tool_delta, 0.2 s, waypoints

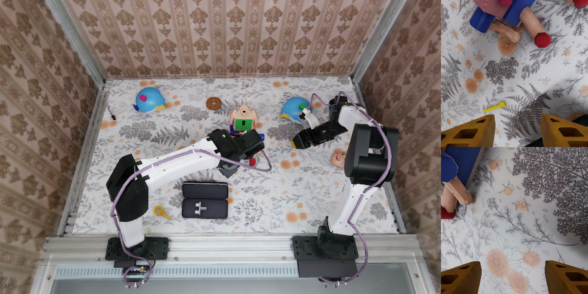R 267 892 516, -60 79 8, 71 49 50, 50. L -16 808 410, -11 89 44, 62 41 -67, 34. Camera 958, -2 87 49, 100 3 0

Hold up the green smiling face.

R486507475486496528501 L477495486498497522501
